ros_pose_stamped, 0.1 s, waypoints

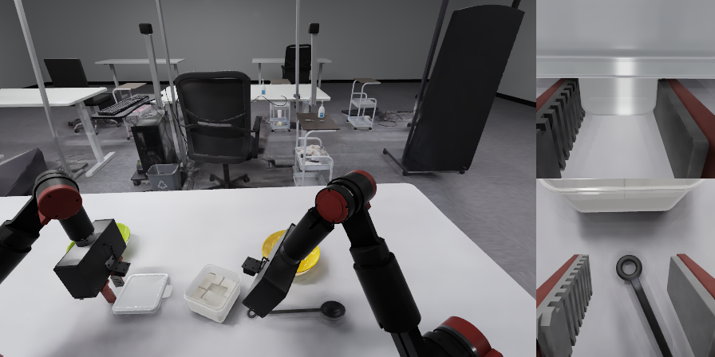R 431 30 75, 17 40 -90, 92 -40 0, 36. L 484 362 13, 0 -7 -100, -100 -4 0, 32. Base. Camera 100 2 541, 86 0 -50, 0 -100 0
right_pose: {position: {x: 0.4315, y: 0.0305, z: 0.0751}, orientation: {x: -0.815, y: -0.535, z: -0.187, w: 0.122}}
right_gripper: {position: 0.0360}
left_pose: {position: {x: 0.4842, y: 0.3624, z: 0.0131}, orientation: {x: 0.722, y: -0.691, z: 0.023, w: 0.025}}
left_gripper: {position: 0.0318}
base: {forward: 0.0000, left: 0.0000, turn_left: 0.000}

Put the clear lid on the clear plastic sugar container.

right_pose: {position: {x: 0.4311, y: 0.0310, z: 0.0752}, orientation: {x: -0.814, y: -0.535, z: -0.187, w: 0.123}}
right_gripper: {position: 0.0363}
left_pose: {position: {x: 0.4842, y: 0.3626, z: 0.0292}, orientation: {x: 0.722, y: -0.691, z: 0.023, w: 0.023}}
left_gripper: {position: 0.0000}
